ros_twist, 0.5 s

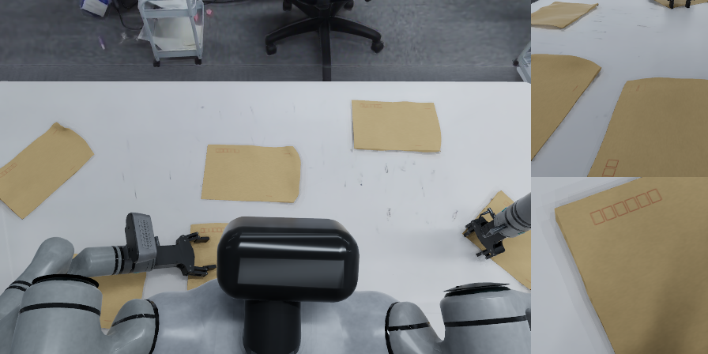R 248 -485 14, 3 1 -100, -92 -39 -3, 47. L 213 149 17, 24 -78 -58, -96 -29 0, 64. Camera -49 7 944, 45 1 -89, 1 -100 0

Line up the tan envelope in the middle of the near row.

right_twist: {linear: {x: 0.014, y: -0.015, z: 0.000}, angular: {x: 0.01, y: 0.00, z: 0.65}}
right_gripper: {position: 0.046}
left_twist: {linear: {x: 0.048, y: -0.043, z: 0.000}, angular: {x: 0.00, y: 0.00, z: -0.05}}
left_gripper: {position: 0.064}
